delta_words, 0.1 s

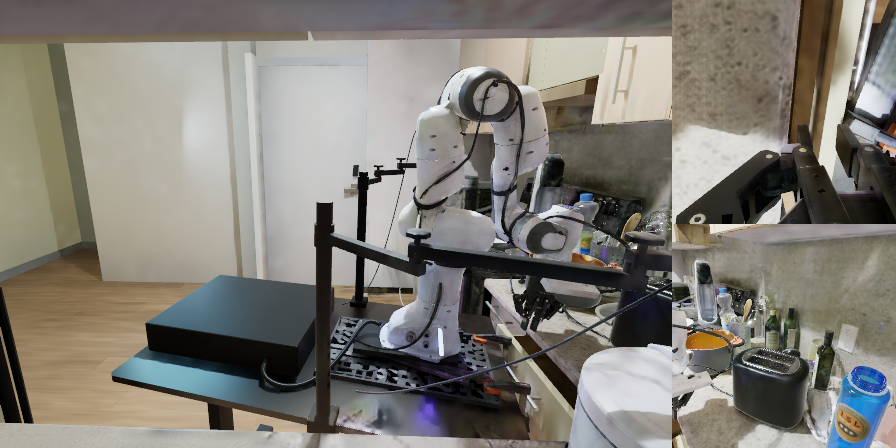R 549 513 902, -16 99 2, -99 -16 -4, 24. Camera 687, 0 23 97, 100 0 0

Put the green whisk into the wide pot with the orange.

R right 1 up 25 away 1 tipaway 0
